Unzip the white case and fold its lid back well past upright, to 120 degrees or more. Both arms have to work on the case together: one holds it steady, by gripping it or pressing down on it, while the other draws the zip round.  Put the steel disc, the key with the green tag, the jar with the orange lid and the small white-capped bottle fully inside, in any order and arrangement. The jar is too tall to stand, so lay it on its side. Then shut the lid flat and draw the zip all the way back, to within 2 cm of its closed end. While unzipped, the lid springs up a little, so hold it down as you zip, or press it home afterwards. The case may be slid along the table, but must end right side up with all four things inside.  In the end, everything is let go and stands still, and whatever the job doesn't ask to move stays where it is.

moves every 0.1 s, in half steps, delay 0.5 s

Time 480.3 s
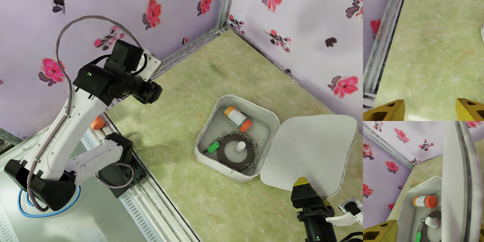C566 R575649279507523597578559480053 L475658349533582547581501441044

R429542551486486389500
R432548551489484389500
R437554550493482390500
R441556548496482389500
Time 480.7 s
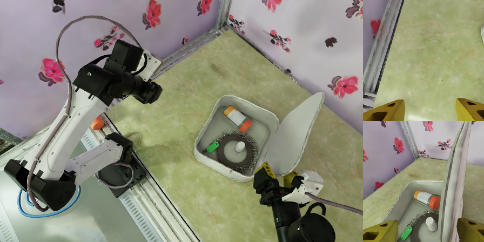C566 R554646288503527596599514493053 L475658349533582547581501441044

R450564544497480391500
R452570541499480389500
R455554492502484414500
R456540442504490437500
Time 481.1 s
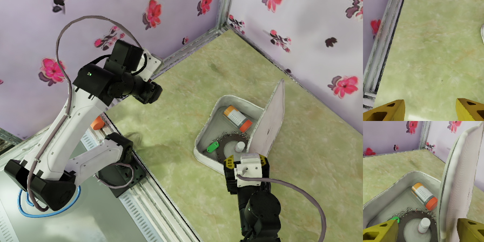C566 R537655296504532595593463508053 L475658349533582547581501441044

R498490419489490468500
R542446421476490491500
R588424473460492515500
R604454514442488531500
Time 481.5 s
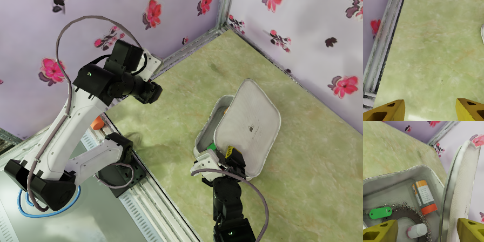C566 R526668302507534594561424523053 L475658349533582547581501441044

R590528551424482544500
R566594558414474557500
R538628558415468568500
R526618557425468576500
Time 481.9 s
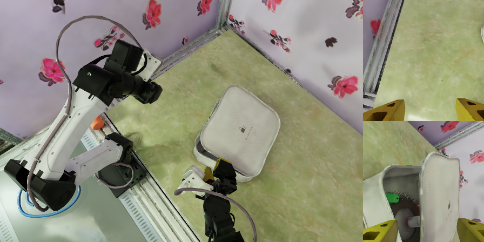C566 R528659292505535594553419527053 L475658349533582547581501441044

R515592558440470575500
R507574562451470571500
R501570557457472568500
R499570550459474567500
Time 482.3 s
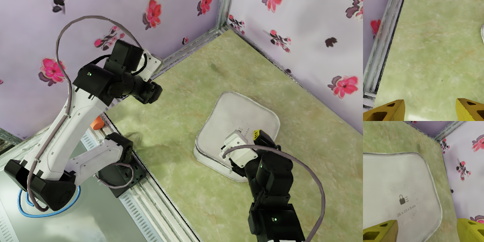C566 R547656310493557582566441547053 L475658349533582547581501441044

R494564521462480557500
R490554497466486547500
R484542472469490536500
R484526469474492526500
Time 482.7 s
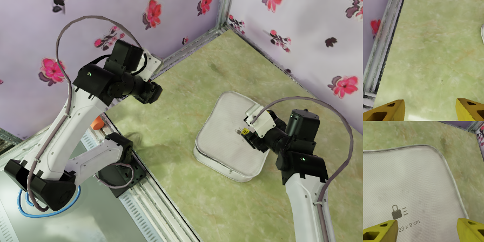C566 R554665328466564569572471563053 L475658349533582547581501441044

R488526467478496521500
R492532471478498518500
R497538472479498517500
R497536472479498517500
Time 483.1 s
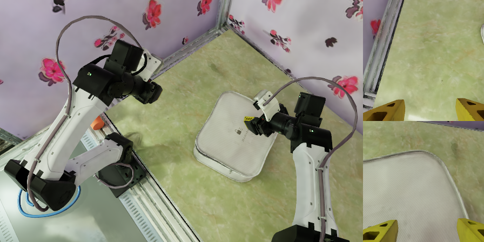C566 R555671337450562561570488570053 L475658349533582547581501441044

R500534477482500514500
R501524483485500509500
R499512489492500504500
R497500495
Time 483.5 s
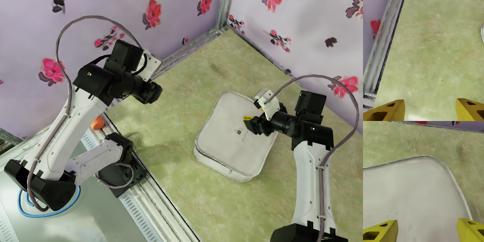C566 R554670335447561558569492572053 L475658349533582547581501441044

R497494500
R499494502
R499494502
R499494502
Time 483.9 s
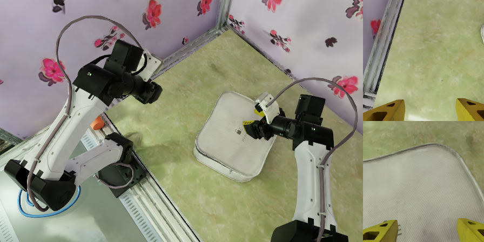C566 R554674333444563553570502572053 L475658349533582547581501441044

R499494502
R499494502
R499494502
R499494502
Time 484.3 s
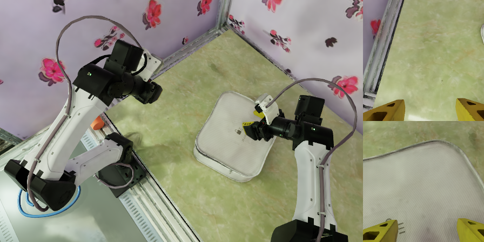C566 R554675332443563553570503572053 L475658349533582547581501441044

R500494503
R500494503
R500494503
R502494501
R503496502
R502496501
R502494501
R495506496505494504460 L513506487493498499492
R491516493509486507460 L523512475487498500492
R481538485513478513466 L553520440478502503495
R476554479516472515486 L572528412468502508500
R486564479510478513500 L585536386466500517500
R497564485505486507500 L583540379469494524500
R503580480492494501500 L580538380480482528500
R506610469477500497500 L579532387493472528500
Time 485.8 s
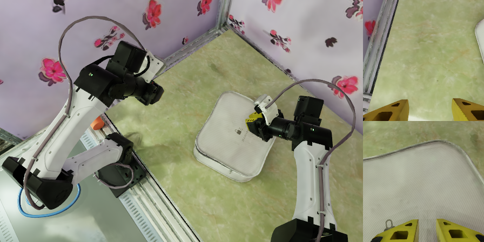C566 R553677332440561551567503574002 L480658346537582543578498437036

R508630461465504495500 L582528394507460521500
R510650452455506492500 L582530399516452515500
R511664445449508490500 L582536407524442501500
R513680436443508488500 L582546412531438496500
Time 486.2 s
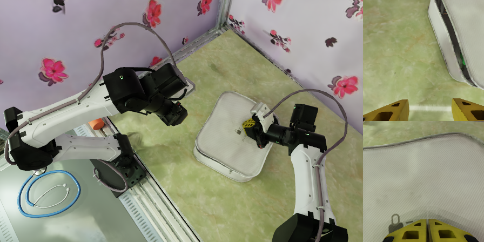C566 R551682330433555550561502579000 L500662324536591522567492426036

R514696427437508486500 L565572434532436492500
R516712418430510485500 L553590453531438486500
R518730407422510482500 L529578482528450487500
R519748395414512480500 L521554496525462484500
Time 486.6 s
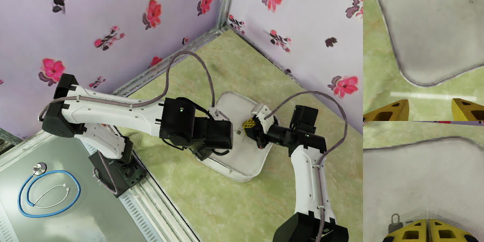C566 R551682330432554550560502580000 L520668301526593525573498432036

R519766382407512479500 L512520507518476486500
R522782369399512476500 L503502512516484490500
R522792359393512474500 L496500515515490497500
R524804348387512472500 L490500515514494501500
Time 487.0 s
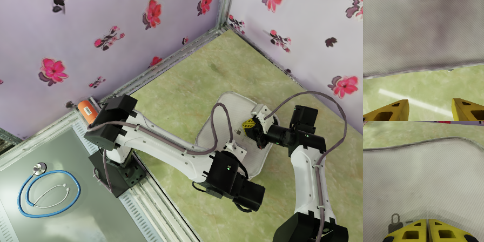C566 R551683330432554550560501580000 L530683287519590539587503451036

R525804343387514472500 L489502514515496504500
R524794341387514472500 L487502513515498504500
R524796341387514472500 L487504513513498506500
R524796341387514472500 L486504512512500507500
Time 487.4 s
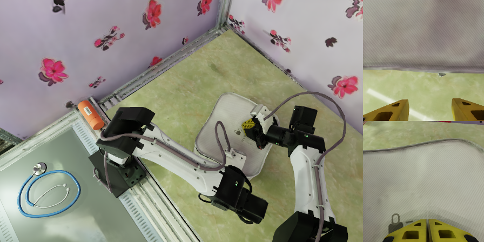C566 R551684330432554549560502580000 L533685287522588543592497460036

R524796341387514472500 L486502512508500509500
R524794341387514472500 L485500509505500507500
R524794341387512472500 L489500504
R524794341387512472500 L493500502
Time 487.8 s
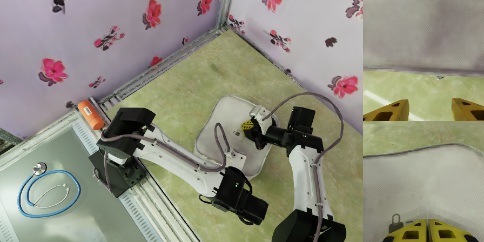C566 R551686330432554549560502580000 L534685287523586546592496461036

R524794341387514472500 L497500500
R524794341387514472500
R524796341387514472500
R524796341387514472500
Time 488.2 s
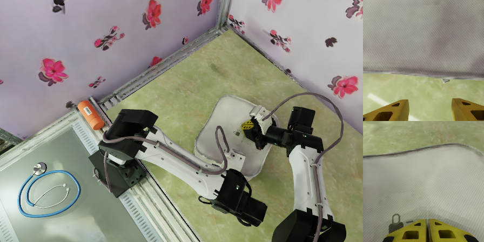C566 R551686330432554549560502580000 L532685288520585549592500461036

R524796341387514472500 L501512498
R524796341387514472500 L504524498
R524796341387512472500 L512544497
R524796341387512472500 L520564498500502500500
